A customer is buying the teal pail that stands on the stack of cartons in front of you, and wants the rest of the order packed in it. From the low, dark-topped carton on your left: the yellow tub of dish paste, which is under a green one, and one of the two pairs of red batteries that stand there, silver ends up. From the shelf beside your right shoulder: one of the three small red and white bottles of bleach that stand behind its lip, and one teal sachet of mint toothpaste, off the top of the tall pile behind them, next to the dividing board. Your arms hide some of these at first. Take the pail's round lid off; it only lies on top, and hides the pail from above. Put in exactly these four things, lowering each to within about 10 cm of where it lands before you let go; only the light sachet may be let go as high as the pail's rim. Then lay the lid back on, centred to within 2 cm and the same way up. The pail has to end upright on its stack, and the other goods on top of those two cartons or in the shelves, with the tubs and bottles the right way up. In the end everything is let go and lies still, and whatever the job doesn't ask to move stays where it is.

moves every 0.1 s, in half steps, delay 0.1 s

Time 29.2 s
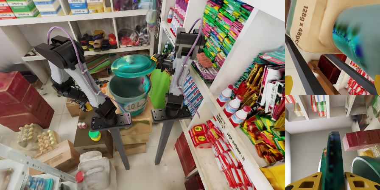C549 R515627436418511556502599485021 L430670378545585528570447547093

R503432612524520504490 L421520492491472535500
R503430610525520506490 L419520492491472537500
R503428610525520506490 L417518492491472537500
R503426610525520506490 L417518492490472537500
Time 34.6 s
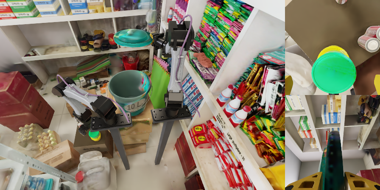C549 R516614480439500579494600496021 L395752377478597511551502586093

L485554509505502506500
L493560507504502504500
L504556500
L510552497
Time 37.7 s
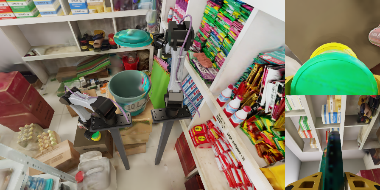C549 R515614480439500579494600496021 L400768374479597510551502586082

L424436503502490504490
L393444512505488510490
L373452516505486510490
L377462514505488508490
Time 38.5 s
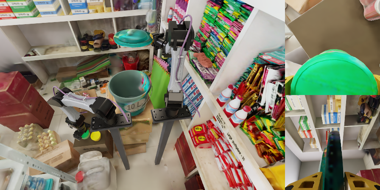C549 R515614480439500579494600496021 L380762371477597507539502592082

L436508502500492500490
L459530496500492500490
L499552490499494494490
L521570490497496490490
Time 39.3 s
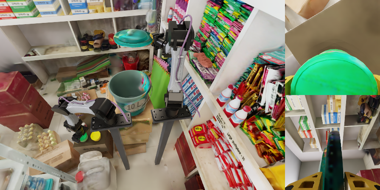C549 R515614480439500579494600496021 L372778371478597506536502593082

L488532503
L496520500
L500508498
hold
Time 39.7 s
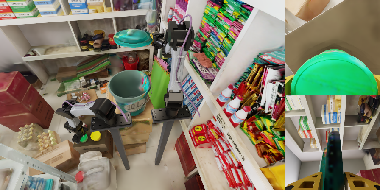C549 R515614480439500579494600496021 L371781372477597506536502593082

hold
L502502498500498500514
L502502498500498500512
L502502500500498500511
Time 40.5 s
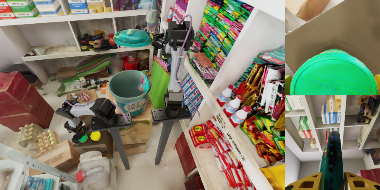C549 R515614480439500579494600496021 L371781372477597506535502594092

L502466498
L500428500
L469384511503500506500
L454360524505492514500
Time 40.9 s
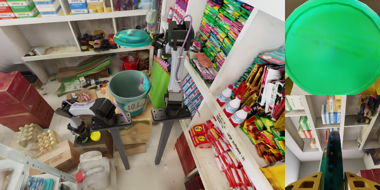C549 R515614480439500579494600496021 L382780368487599503535502594092

L455360532506486518500
L493402527503478514500
L534448517501476506500
L553478513498476500500
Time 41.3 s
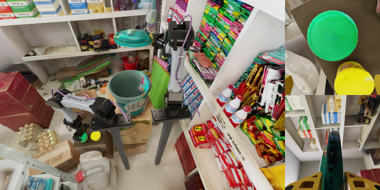C549 R515614480439500579494600496021 L382763369486599502528502596092

L549488513496478500500
L526490518498480504500
L512494521499482508500
L514496517499484506500
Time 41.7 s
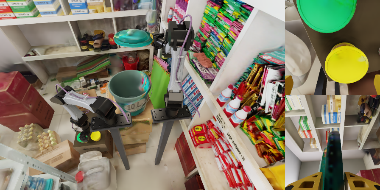C549 R515614480439500579494600496021 L393764370490600499518503598092

L515498509498488504500
L513504505498494504500
L508510503
L508514503
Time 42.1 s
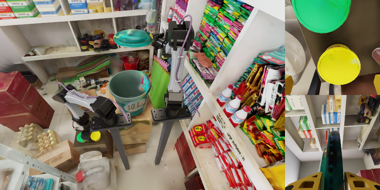C549 R515614480439500579494600496021 L394764372489599499512502599092

L505516508496504504500
L495512513499504506500
L491510515499504508500
L495506509499504506500
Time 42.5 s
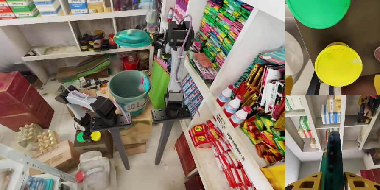C549 R515614480439500579494600496021 L396767373489599499513502599092

L497502506498502504500
L496498502
L494498503
L496498502
L496498502
L496498502
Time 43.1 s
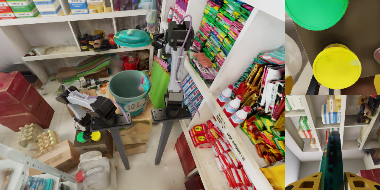C549 R515614480439500579494600496021 L395768374488599499513502599092

L496498502
L496498502
hold
hold
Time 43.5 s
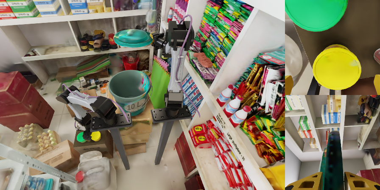C549 R515614480439500579494600496021 L395768374487599499514503599092

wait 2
L490516505502498504500
L483534512505496508500
L477550512505494510500
L483556510505494510500
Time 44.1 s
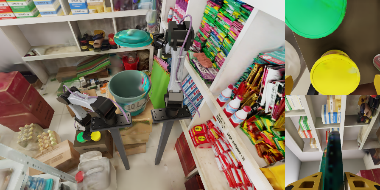C549 R515614480439500579494600496021 L393771375484599500513502599092

L494552503503494506500
L500550500
L514538497500500500500
L524528496
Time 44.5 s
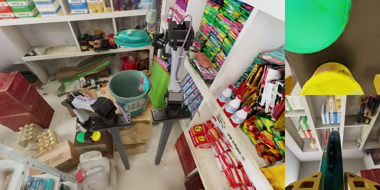C549 R515614480439500579494600496021 L391779376480598501511501599092

L531518493498504496500
L524512496
L516510496498502498500
L514508497500502498500
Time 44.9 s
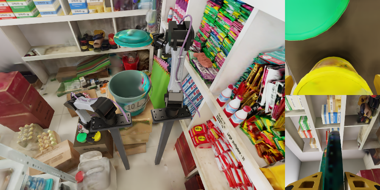C549 R515614480439500579494600496021 L395782375482598501513502599092

L518510496498502496500
L520512496
L522512496498504496500
L516510494
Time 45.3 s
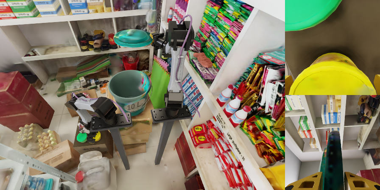C549 R515614480439500579494600496021 L398783375483599500514502599092

L510506495
L504504498
hold
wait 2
L502502498
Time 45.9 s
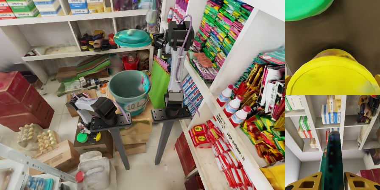C549 R515614480439500579494600496021 L399784375483599500514502599092

L506502497
L506502497
L504502498
hold
hold
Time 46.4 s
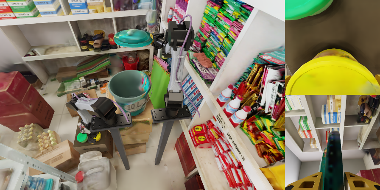C549 R515614480439500579494600496021 L399784375483599500514502599092

hold
L500500500500500500460
L500500500500500500460
L500500500502500500460
L500500502502500500460
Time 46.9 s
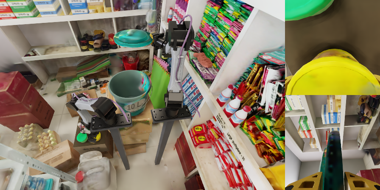C549 R515614480439500579494600496021 L399784375483599500514503599081

L500500502502500500460
L502472500
L502446500
L498400502
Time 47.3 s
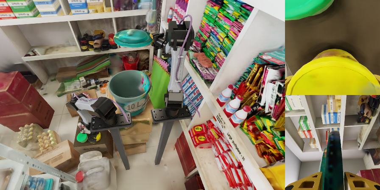C549 R515614480439500579494600496021 L400783374484599499514503599081

L476364518
L448340539509504513490
L427380553514504519490
L435380552514506519490
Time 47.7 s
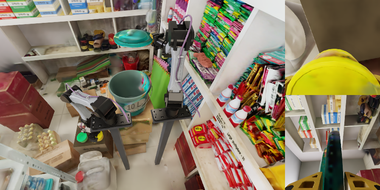C549 R515614480439500579494600496021 L407766370491599495515507599081

L468376539511510513490
L497352528507512507490
L503344530507516505490
L495344537507516507490
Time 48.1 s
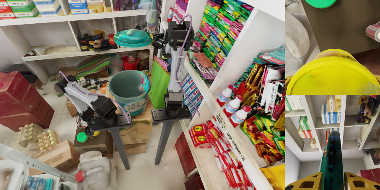C549 R515614480439500579494600496021 L406748372488599497518505598081

L494342539509518509490
L499342536509518507490
L513346527506518503490
L524350520504518500490
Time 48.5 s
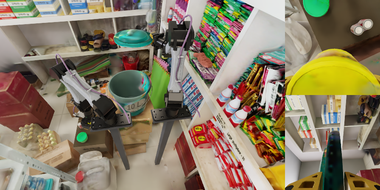C549 R515614480439500579494600496021 L406724377483598502526503596081

L530352515502518498490
L533352513500518496490
L539354510499518494490
L541354508499518494490
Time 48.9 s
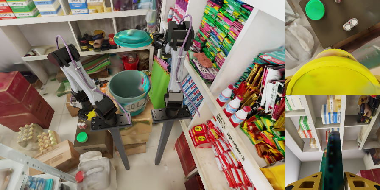C549 R515614480439500579494600496021 L408700380481598504534502594081

L548356499497516492490
L556358493493516491490
L559362488493518489490
L561362488491518487490
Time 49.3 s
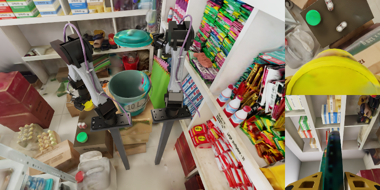C549 R515614480439500579494600496021 L412677383479597508542502591081

L562360496493518489490
L565358504495520490490
L581366508495520492490
L597374507495520490490
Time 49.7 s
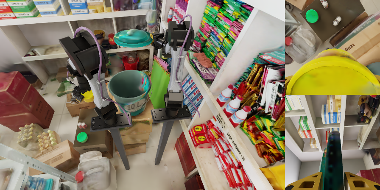C549 R515614480439500579494600496021 L419656386481598509552502585081

L601402506493514491490
L595422503495508492490
L587438502495504494490
L558452496
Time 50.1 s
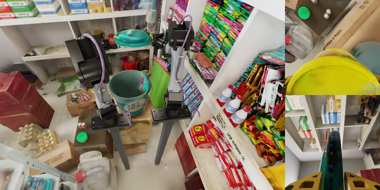C549 R515614480439500579494600496021 L435643390486599509564502577081

L555456505502498502490
L559460512504498504490
L574458519506502503490
L554462517508498503490
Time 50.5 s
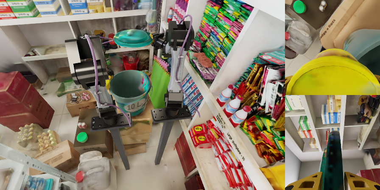C549 R515614480439500579494600496021 L446640391488599506569504572081

L550468517508494503490
L554474517506496503490
L569476524507500505490
L552480521506498503490
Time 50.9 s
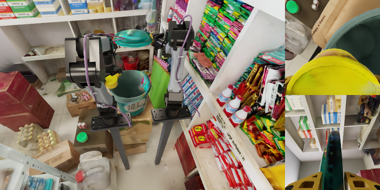C549 R515614480439500579494600496021 L457638394488599508573503568081

L550490519504494504490
L552496523506494503490
L567502530506498503490
L553496529510498501490
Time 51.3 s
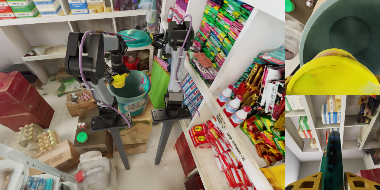C549 R515614480439500579494600496021 L468639395488599506576505564081

L546508536512496501490
L544522540514496501490
L552538543514498501490
L544526536514498499490
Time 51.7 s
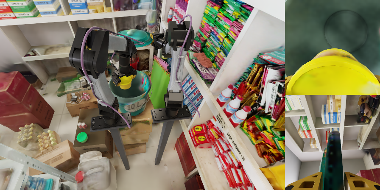C549 R515614480439500579494600496021 L477644397487599505579507562081

L529536531514496499490
L518552524512494499490
L520574518510496501490
L515558515508496501490
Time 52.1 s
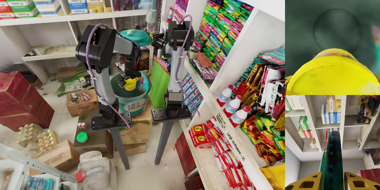C549 R515614480439500579494600496021 L482652400488599507580505560081

L510556519512496499490
L504558524516494498490
L502576520514494499490
L499558514510494501490
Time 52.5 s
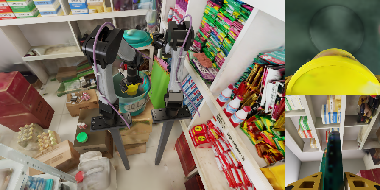C549 R515614480439500579494600496021 L484664400488599507580506560081

L502558520512496499490
L504560526514496499490
L502576520512496499490
L499558514510496501490
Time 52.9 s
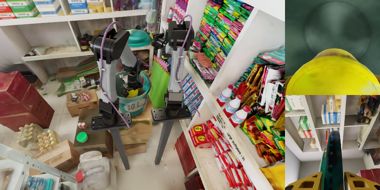C549 R515614480439500579494600496021 L484676400488599507580506560081

L502552516512496499490
L504546522514496499490
L502550520512496499490
L499544514510496501490
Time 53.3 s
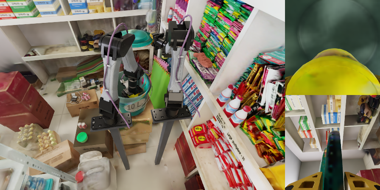C549 R515614480439500579494600496021 L484686400488599507580505560081

L499530512510496501490
L499522514510496501490
L499518510510496501490
L497518508508496501490
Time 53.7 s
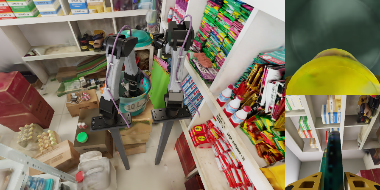C549 R515614480439500579494600496021 L484692401488599509580504560081

L497516506506496501490
L494516505506496501490
L494514505506496501490
L497512506506496501490
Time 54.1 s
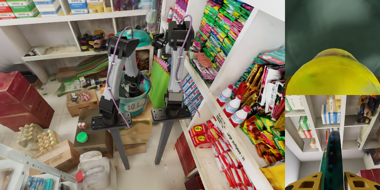C549 R515614480439500579494600496021 L484696401489599509580503560081

L494506505504496502490
L494500505504496504490
L494498505504496504490
L497496506504496502490
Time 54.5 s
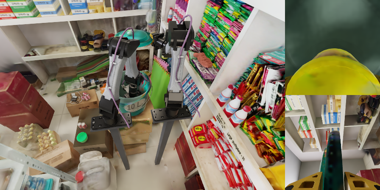C549 R515614480439500579494600496021 L484697401489599510580503560081

L497496506504496502490
L497496506504496502490
L497496506504496502490
L496496504
L498496502
hold
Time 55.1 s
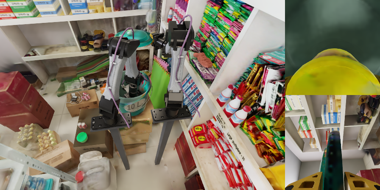C549 R515614480439500579494600496021 L484697402488599511579503562081

hold
hold
hold
hold
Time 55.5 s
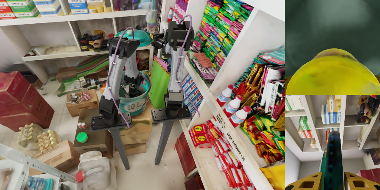C549 R515614480439500579494600496021 L483697402487599511578503562081

L500498504
L500498504
L502504504
L500510504
L500516502
L500520500
L498520496
L497520492
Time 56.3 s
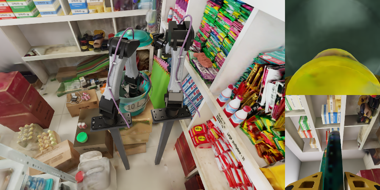C549 R515614480439500579494600496021 L484698403488599512578502562081

L495516494496500502514
L495514492496500502513
L495514492496500502512
L497514492
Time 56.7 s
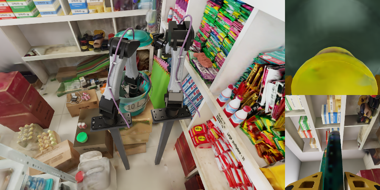C549 R515614480439500579494600496021 L484698403488598513578502562092

L497512492
L500508496
L500476500
L502446502
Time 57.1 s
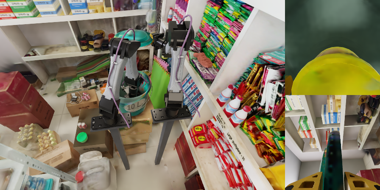C549 R515614480439500579494600496021 L483700402487599511578503562093

L502400502
L502362502
L497346492
L490350477490500505500
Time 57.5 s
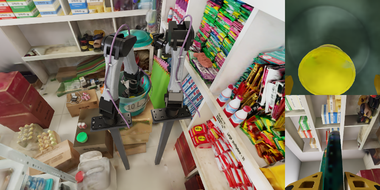C549 R515614480439500579494600496021 L485685405489598516578498562093

L483354469486500505500
L479354466485500508500
L459356466487502507500
L442360465487504507500
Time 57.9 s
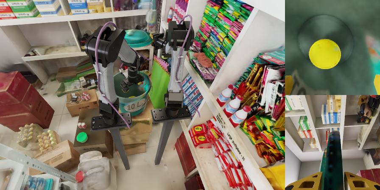C549 R515614480439500579494600496021 L485662407490598518578497562093

L410376464487508507473
L390392466485512508473
L388424469486516505485
L401448471488520503500
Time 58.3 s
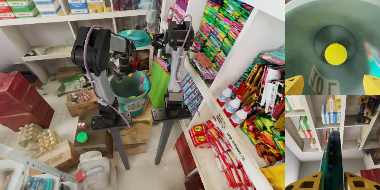C549 R515614480439500579494600496021 L472644407487598517577499564066

L415464474490524499500
L448470481494524497500
L453474488497524494500
L447476495501522494500
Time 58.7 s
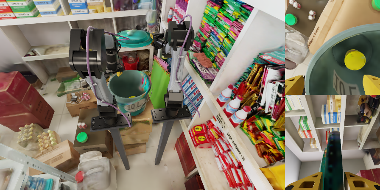C549 R515614480439500579494600496021 L456641404484598511578506562066

L432478499503520492500
L448478501505518493500
L453484509507522493500
L451492513507524491500
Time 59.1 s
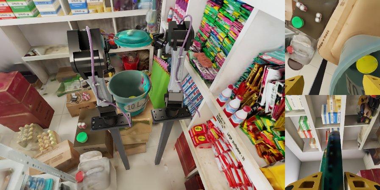C549 R515614480439500579494600496021 L444641402484598509580507560066

L435500516509522491500
L450500519509518493500
L454510524511520493500
L451518529512522495500
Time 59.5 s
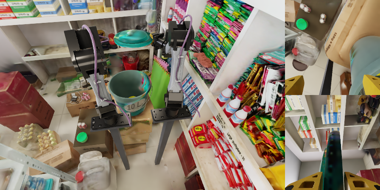C549 R515614480439500579494600496021 L434643400486599508582507556066

L439528530514520495500
L452520527514518495500
L459526530516518496500
L461538532516520496500
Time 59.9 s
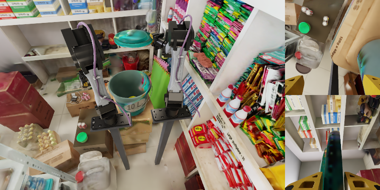C549 R515614480439500579494600496021 L425648400487599508585507553066

L455556528514518495500
L466546521512516495500
L476552518512516495500
L482560520514516495500
